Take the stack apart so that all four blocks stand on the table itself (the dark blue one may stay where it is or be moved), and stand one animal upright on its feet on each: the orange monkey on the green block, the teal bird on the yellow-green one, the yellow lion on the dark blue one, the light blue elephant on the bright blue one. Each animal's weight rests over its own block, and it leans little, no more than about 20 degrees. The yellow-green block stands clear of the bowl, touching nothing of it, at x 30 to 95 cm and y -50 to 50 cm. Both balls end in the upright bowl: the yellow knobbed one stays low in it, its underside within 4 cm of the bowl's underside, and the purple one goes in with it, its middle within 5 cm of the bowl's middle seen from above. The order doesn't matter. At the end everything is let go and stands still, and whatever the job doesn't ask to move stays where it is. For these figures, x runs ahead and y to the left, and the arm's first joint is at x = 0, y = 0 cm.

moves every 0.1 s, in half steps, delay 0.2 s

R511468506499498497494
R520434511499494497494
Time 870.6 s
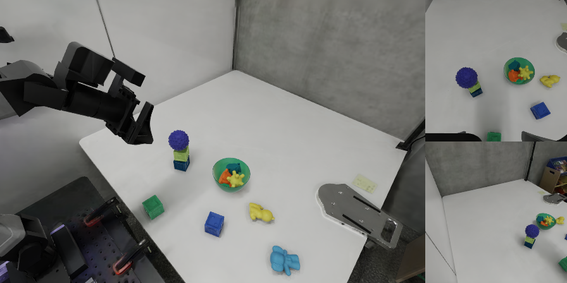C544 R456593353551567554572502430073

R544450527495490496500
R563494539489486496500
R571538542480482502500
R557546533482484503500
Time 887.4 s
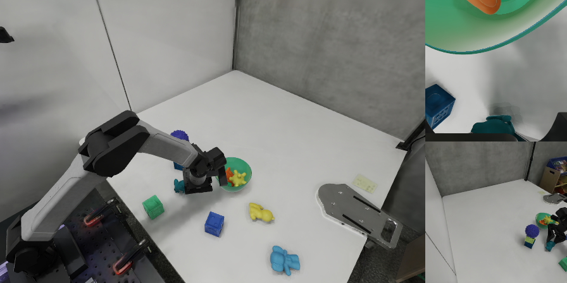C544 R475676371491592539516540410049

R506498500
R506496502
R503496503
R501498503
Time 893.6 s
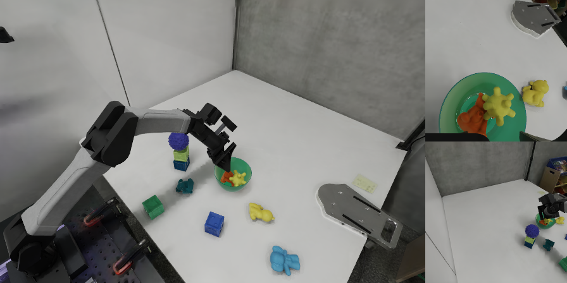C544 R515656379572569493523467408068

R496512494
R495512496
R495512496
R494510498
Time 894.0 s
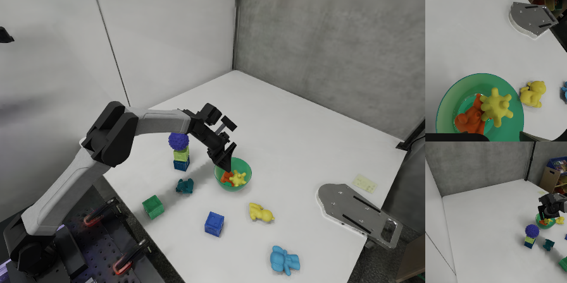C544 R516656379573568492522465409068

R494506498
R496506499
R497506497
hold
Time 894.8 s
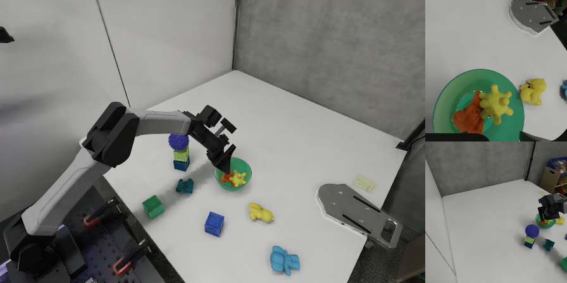C544 R515658378572569491523464409068

R502496501
R501496503
hold
R501496503
R502496501
hold
R522506503505498497500
R542516505509498497500
R552530502509498497500
R552538494506498500500
R542526493
R535518497
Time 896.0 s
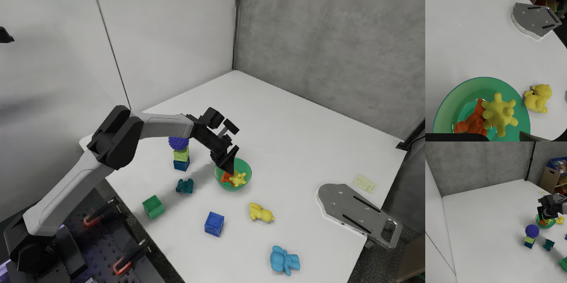C544 R520661379574567493522466409068

R530508505506498496500
R528508505506498496500
R525510502
R524510497
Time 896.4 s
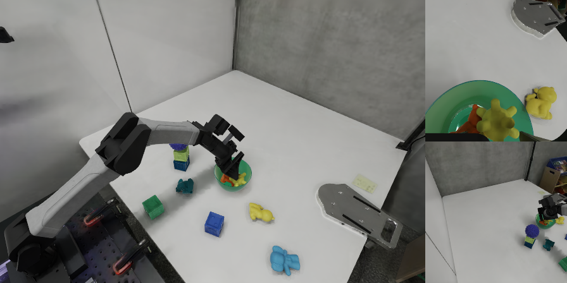C544 R524666377574567494523466409068

R524510497
R522508497
R521508499503502497500
R519506500
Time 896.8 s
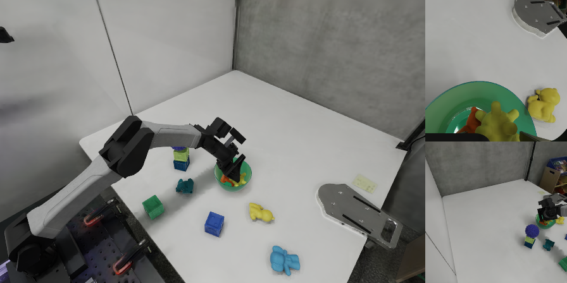C544 R525669377574567493523466409068

R517502499
R515496499
R515492499
R515490499
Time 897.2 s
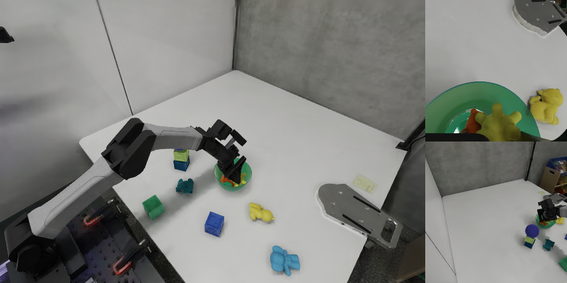C544 R526671377574567493523466409068

R515492499
R513494498
R507498498
hold
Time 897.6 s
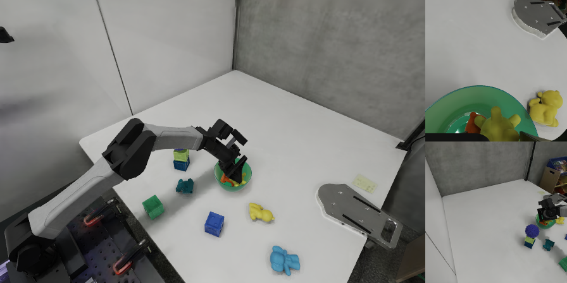C544 R527670377574567494522467408068

R497504501
R497502501
hold
hold
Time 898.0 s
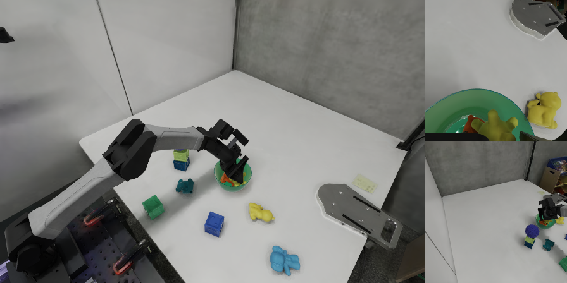C544 R528670376575566493521467408068

R497500501502498501495
R499500502502498501495
R497500501500498500489
R496500499499500502489
R496500499499500502495
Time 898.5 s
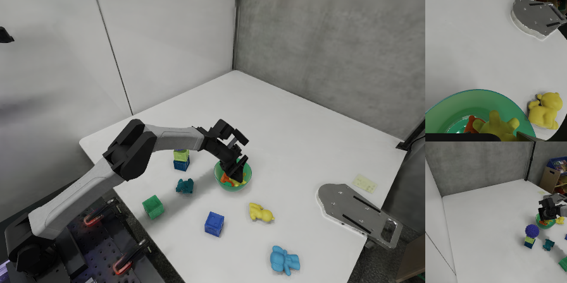C544 R528670377575566494522467408060

R498500499500500500489
R498500499500500500489
R496500499500500500489
R496500499500500500489
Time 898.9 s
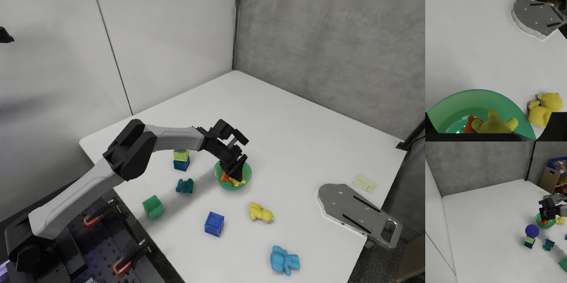C544 R528670377575566494522467408043

R497500497500500500495
R497498497499500502489
R497498497499500502495
R498498499499500502495
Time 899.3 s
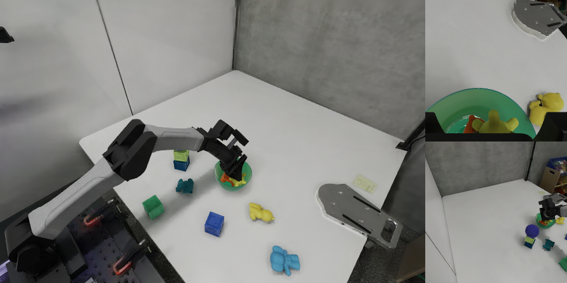C544 R528670377575566495522468408039

R498498499499500502495
R498496499499500502505
hold
hold
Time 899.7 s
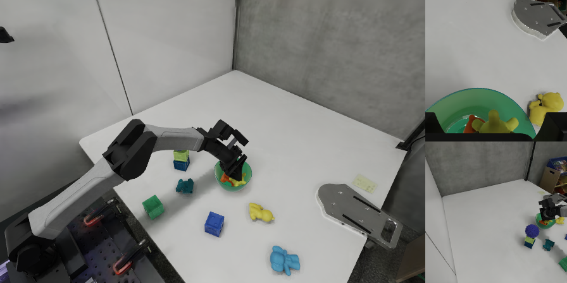C544 R528670377575566495522467408039

R501496503
R503496503
R503496503
R503496503
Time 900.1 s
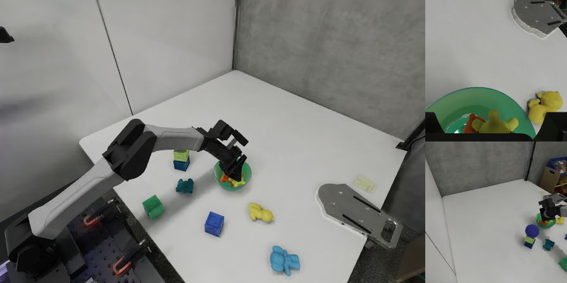C544 R528670376574567494523467408039

R505496504
R503496503
R503496503
R503496503
R503496503
R503496503
R503496503
R503496503
R503496503
R503496503
R503498503
hold
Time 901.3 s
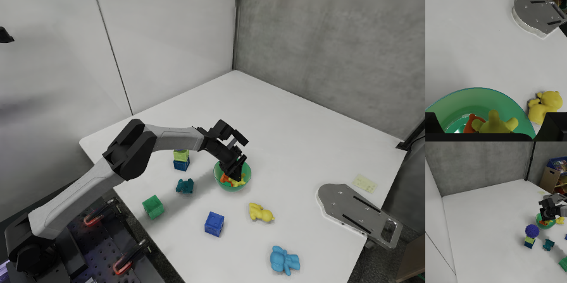C544 R528670376574567494523467408039

hold
hold
hold
hold
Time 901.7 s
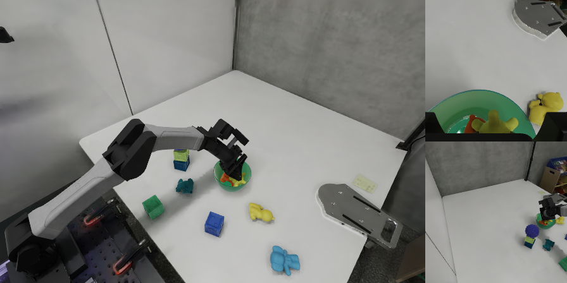C544 R528670377574567495523468408039

hold
R499468502504500499500
R498432506509496499500
R496428507512494502500
R493426508513492504500
R496424505511494504500
R494428500509494505500
R497428497507494504500
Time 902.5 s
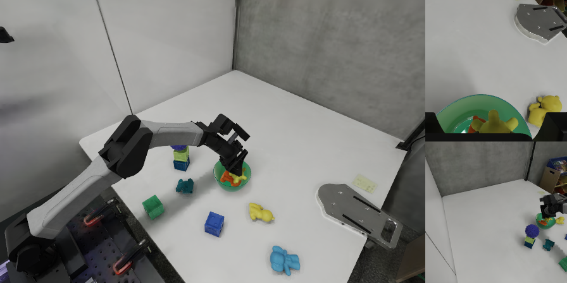C544 R528663379573568500526473407039

R503416499506496500500
R506388502508498496500
R510362503507498492500
R494362487504498493500
